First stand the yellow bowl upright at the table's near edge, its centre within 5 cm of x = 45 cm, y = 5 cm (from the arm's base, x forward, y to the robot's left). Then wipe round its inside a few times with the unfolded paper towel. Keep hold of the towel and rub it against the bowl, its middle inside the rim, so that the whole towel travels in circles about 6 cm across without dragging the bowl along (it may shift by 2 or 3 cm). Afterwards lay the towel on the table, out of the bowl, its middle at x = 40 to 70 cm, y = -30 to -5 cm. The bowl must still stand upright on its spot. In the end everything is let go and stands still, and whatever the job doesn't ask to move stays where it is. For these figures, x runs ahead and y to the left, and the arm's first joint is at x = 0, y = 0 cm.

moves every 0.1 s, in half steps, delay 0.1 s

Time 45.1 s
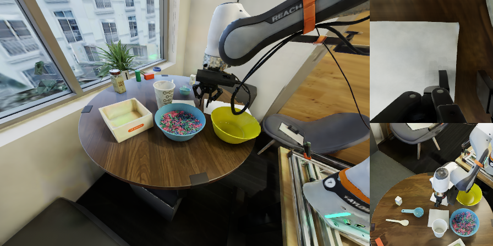C542 R533580370500600500401500515031e624470305

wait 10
R502474500
R502450500
R504412501
R504380499
R506366499
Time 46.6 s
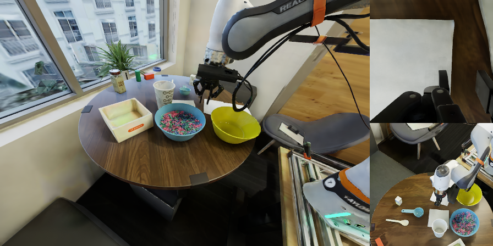C542 R532573370498600501401498515031e627469304

R504364499
R504388501497498493500
R503414503497498493500
R501452504497498493500
R499480504497498493500
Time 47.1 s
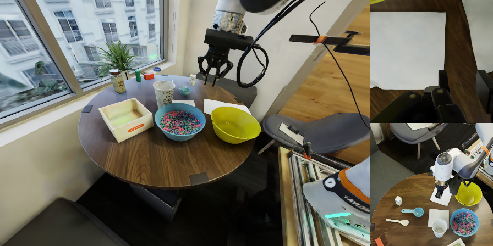C542 R533551369497600501401497515031e632466300

R501496504497500493500
R501502504497500493500
R501502504497500493500
R499500506
R496500507
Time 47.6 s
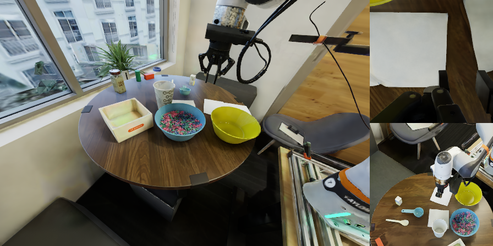C542 R533549369498600500401499515031e632466300

R496502507
R497502505
hold
hold
hold
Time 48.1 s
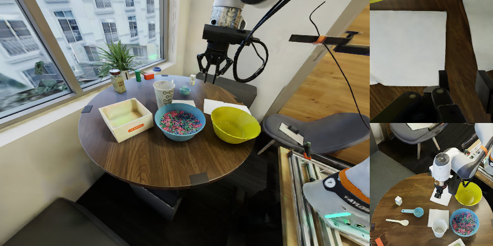C542 R532550370500600499401500516031e630467301

R504498499
R504498499
R504498499
R502498498
R503498497
R503498497
R502498498
R502498498
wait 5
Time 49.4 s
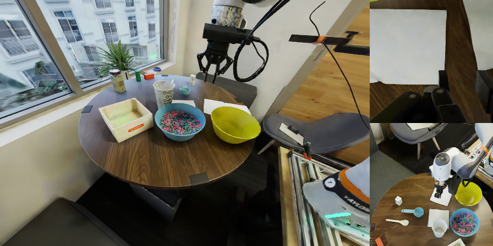C542 R532549370500600500401500515031e630467301

hold
hold
hold
hold
hold
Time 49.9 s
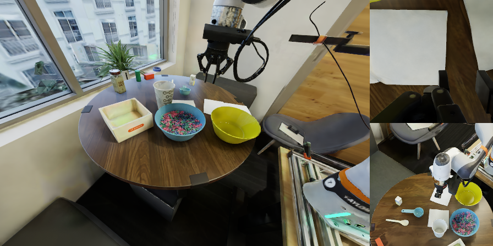C542 R533549370500600499401500515031e630467301

hold
hold
hold
hold
hold
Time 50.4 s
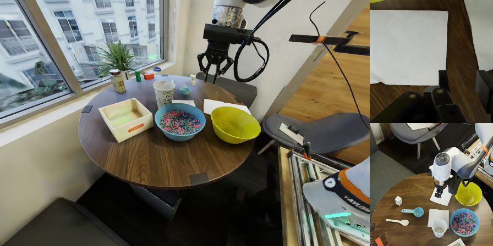C542 R533549370500600499401500515031e631466301

done
